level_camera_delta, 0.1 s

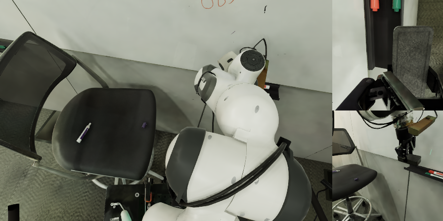R 275 810 534, 8 93 36, -21 37 -91, 47. Camera 1009, 0 89 45, 100 0 0

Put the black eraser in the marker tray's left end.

R514500512501497499460
